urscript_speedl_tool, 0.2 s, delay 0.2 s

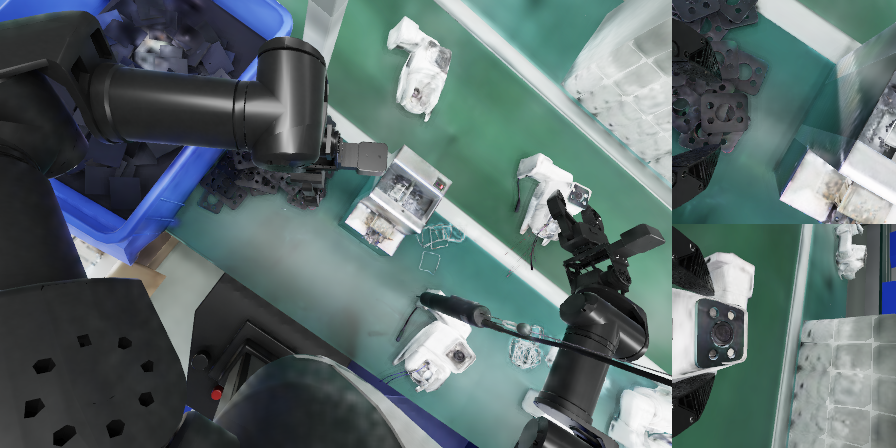R 737 671 135, 31 48 82, 94 0 -35, 77. L 96 687 148, 23 97 -3, -9 -1 -100, 62. Camera 752, 20 98 8, 98 -20 0

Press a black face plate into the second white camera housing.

speedl(in_tool([-0.004, 0.001, -0.001, 0.00, -0.02, 0.00]), a=5) # right
rq_move(0) # right
speedl(in_tool([-0.003, -0.004, -0.006, 0.00, 0.00, 0.00]), a=5) # left
rq_move(83) # left
